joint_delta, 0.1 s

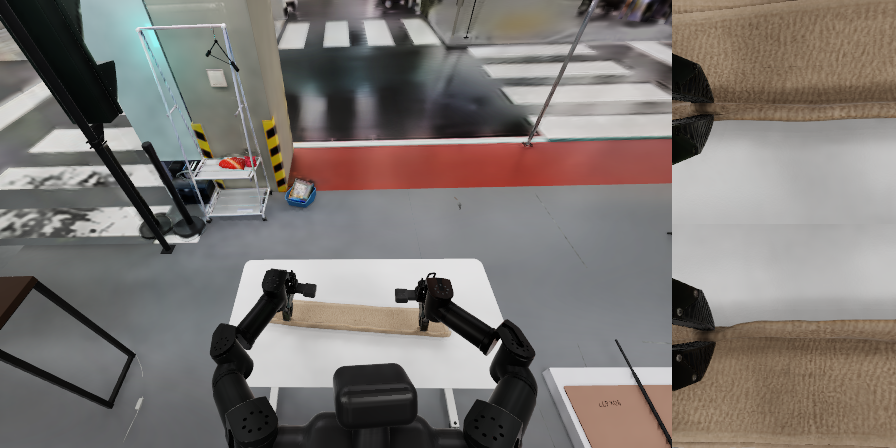R joints -63 -41 75 -86 13 47 85, 472 -258 70, -16 1 -99, 98 -8 -16, 9. L joints -61 36 -63 -65 -25 19 -92, 513 292 61, -17 2 -99, -98 9 17, 9. Camera -81 43 1281, 68 4 -73, 2 -100 -3

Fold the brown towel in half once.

R498526503558497470491491 L486468496571500469517491
